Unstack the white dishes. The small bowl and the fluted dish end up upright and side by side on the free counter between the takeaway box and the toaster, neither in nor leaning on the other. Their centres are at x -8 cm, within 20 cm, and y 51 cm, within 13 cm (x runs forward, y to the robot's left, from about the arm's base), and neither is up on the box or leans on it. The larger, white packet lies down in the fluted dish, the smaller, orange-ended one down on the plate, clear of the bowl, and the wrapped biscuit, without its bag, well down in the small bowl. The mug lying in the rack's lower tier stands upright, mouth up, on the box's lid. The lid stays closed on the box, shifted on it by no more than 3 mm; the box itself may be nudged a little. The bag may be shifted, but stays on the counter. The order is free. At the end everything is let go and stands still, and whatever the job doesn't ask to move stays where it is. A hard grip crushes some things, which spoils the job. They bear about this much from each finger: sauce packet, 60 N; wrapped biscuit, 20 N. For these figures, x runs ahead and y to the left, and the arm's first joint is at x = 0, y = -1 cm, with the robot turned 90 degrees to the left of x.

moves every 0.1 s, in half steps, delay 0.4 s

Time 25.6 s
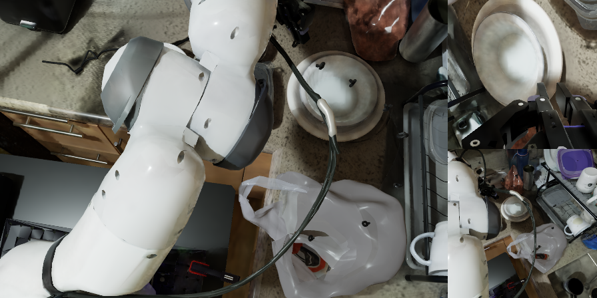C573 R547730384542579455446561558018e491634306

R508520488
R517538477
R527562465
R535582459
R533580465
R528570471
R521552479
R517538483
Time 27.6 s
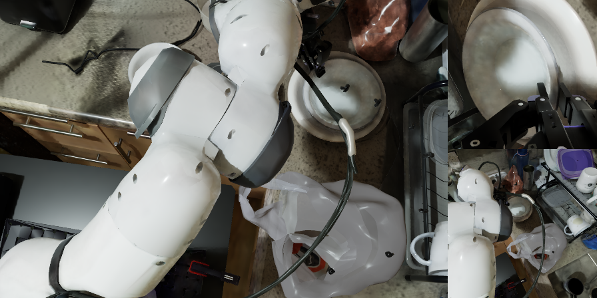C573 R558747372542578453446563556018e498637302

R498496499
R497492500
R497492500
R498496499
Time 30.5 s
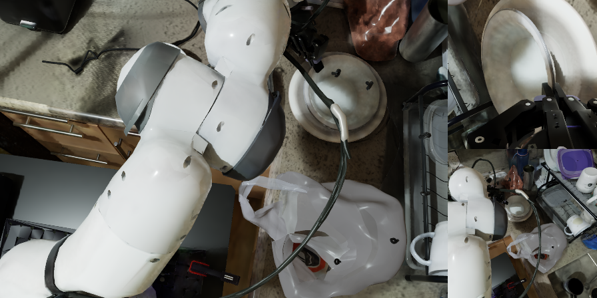C573 R556736372548571449451570552006e493632304

R323462469491466495494
R323468469492464493494
R329470474497462495494
R335470480500462494494
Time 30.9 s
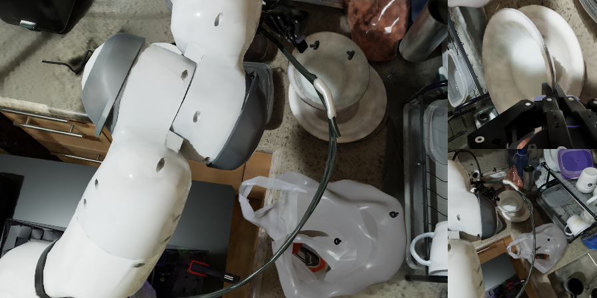C573 R539725376555569453448573545006e486623303

R339468485500462494494
R339468488501460493494
R339468493502460494494e429450476
R339470496502460494494
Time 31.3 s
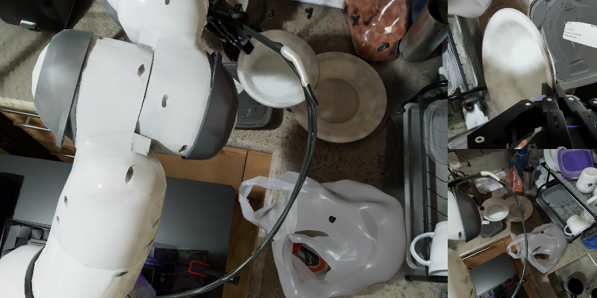C573 R513725374561568459442574534006e478615301

R340470499502460494494
R338470501504462495494
R339470503504462495494
R340468505504462495494
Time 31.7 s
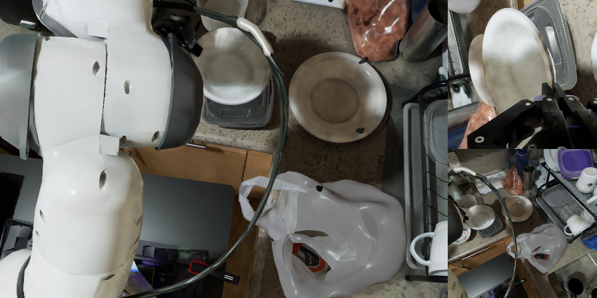C573 R482724373569567472436574521006e468610300

R340468508502462494494
R341468510504464493494
R341470510502464491494
R338476513502466491494
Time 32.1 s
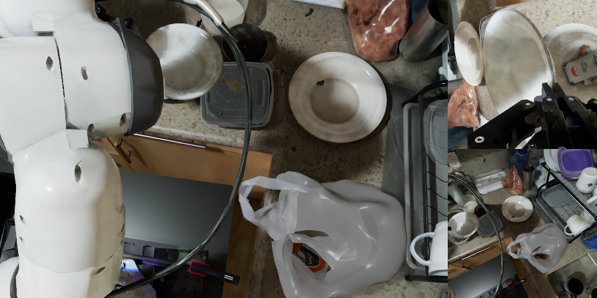C573 R458725373572568484433573511006e459608300

R334482518501466493494
R341512522501470493494
R350542524500474494494
R395580523500484494494
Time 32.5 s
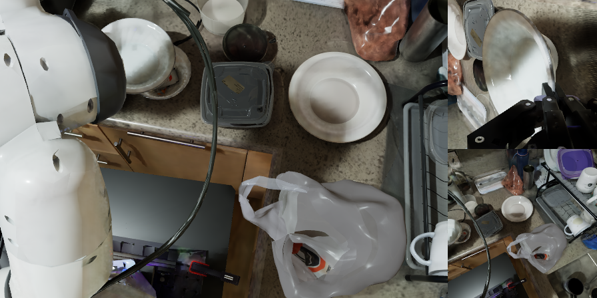C573 R429723372573568501432573497006e448609301

R437608525500492494494
R476606527500500494494
R494594529500502494494
R498568530
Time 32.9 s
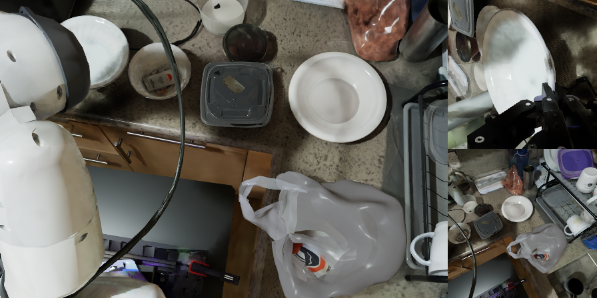C573 R404729371572568514433573487006e438615305

R494546529
R489526528e478530510
R488518524e479522506
R489516519
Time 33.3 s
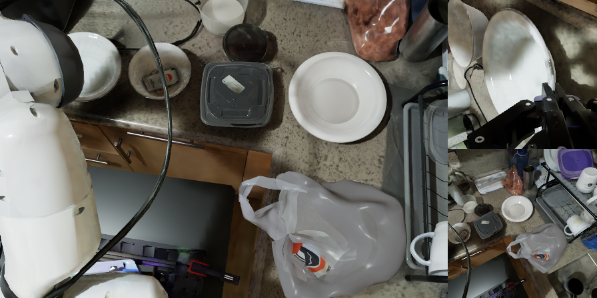C573 R403746371573567513435575485006e433626311

R488514516
R488512516
R488512516
R488512516
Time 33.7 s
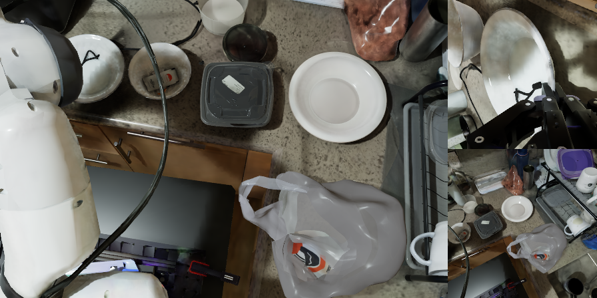C573 R403749373575565515437576486006e431629313

R488512514
R489512509
R492510506
R495506503
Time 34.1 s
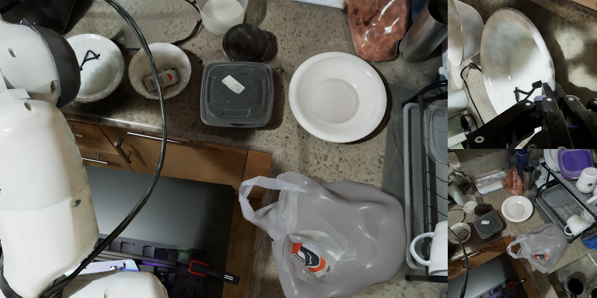C573 R403749373575565515436576487006e431630313

R496504502
hold
hold
hold
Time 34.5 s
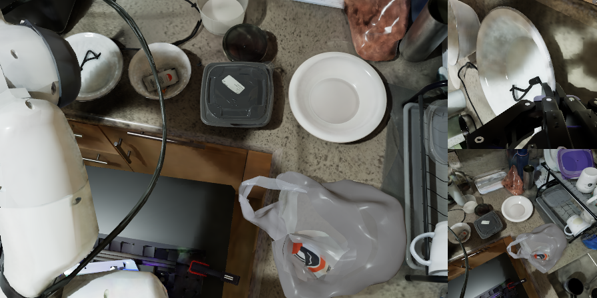C573 R402750375574566514436575488007e430631313

hold
hold
R498500499499500502529
R498500499499500502529
R501498498500500500527
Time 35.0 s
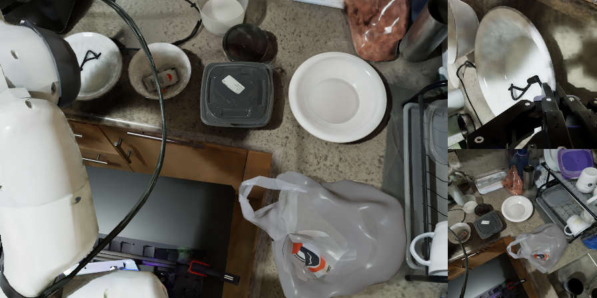C573 R401750375574566514436575487007e430632313

R510492498500502497518
R514486499501504496509
R513484500
R511484499
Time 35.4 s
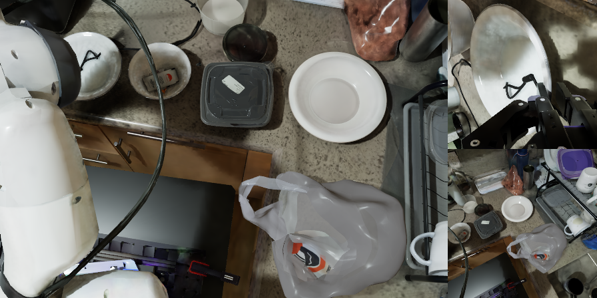C573 R400752375572567515434574485027e430632314

R508484497
R507486495
R504488495
R501488496
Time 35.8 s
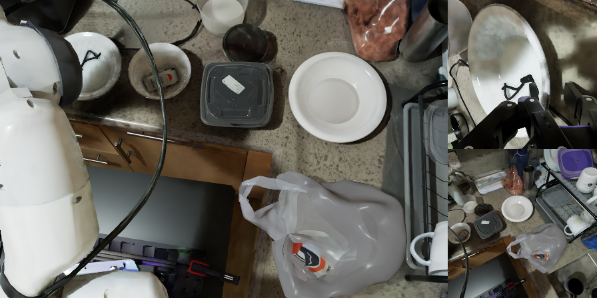C573 R401752375572568514434574485036e430632314

R498490496
R475476492
R457462489
R451434484503510505500
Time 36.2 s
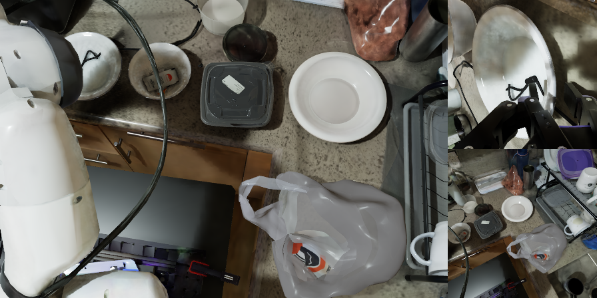C573 R402751375574566514435575486036e430632314

R450414481506520511500
R499406483513540525515
R546408489518556534515
R594422492523566541512
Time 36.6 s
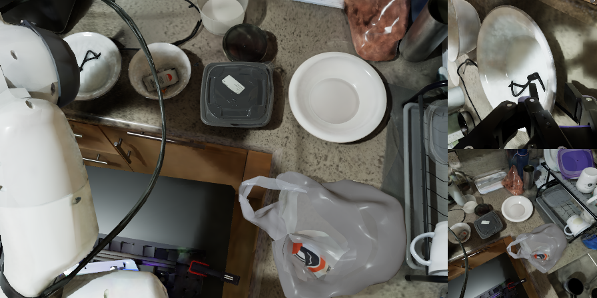C573 R398746374574566514435575486036e430630312

R623438492525570545500
R638460487528572548500
R643474478528572548500
R647486473529572546500
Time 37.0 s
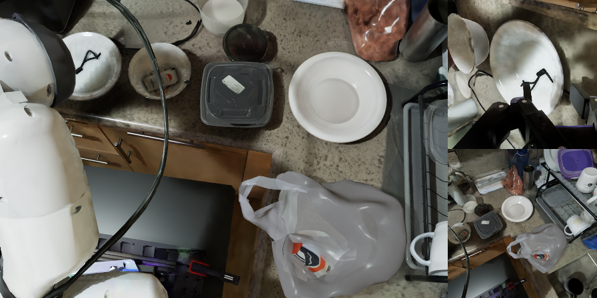C573 R398731373567574503426567507051e436621308

R651492472530572545500
R654496472529572543500
R655498473530572542500
R654498474530574542500e533430386
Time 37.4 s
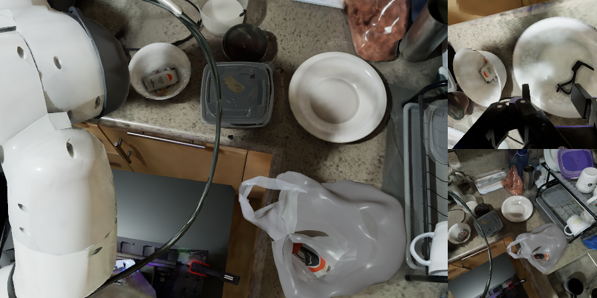C573 R419725375546588491422546542051e454608300

R654500477531574540500e522442395
R638520481528564535500
R624540485526556531500
R576556489519536521500
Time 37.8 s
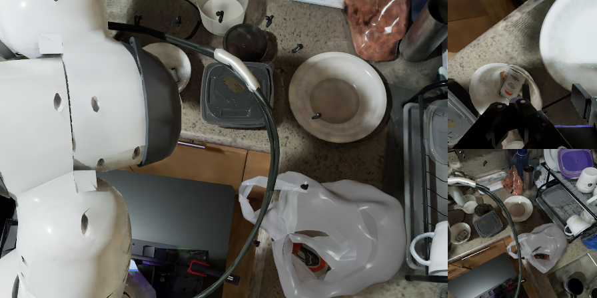C573 R443725373521597489436522573051e467598287

R533566492512520513500
R500548500509508508500
R486530507506502505500
R488514511507502501500
